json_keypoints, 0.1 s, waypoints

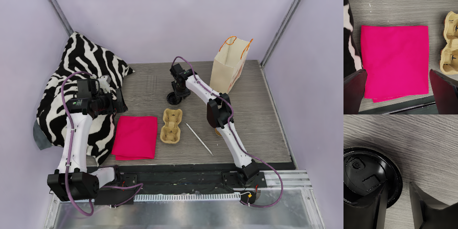R 484 -25 19, 36 10 -93, 32 -95 2, 30. L 283 278 231, 61 -23 -75, -6 -97 25, 87. Camera -170 9 952, 50 2 -87, -1 -100 -3
{"right": {"points": [441.4, -37.7, 130.6, 476.2, -1.9, 18.8, 492.0, -48.9, 19.6]}, "left": {"points": [208.9, 305.6, 322.0, 279.2, 226.0, 244.7, 285.9, 329.7, 218.3]}}

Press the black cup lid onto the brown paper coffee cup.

{"right": {"points": [444.6, -39.8, 131.8, 480.3, -0.7, 21.1, 497.2, -48.1, 21.3]}, "left": {"points": [208.9, 305.6, 322.1, 279.3, 225.9, 244.8, 286.0, 329.6, 218.4]}}
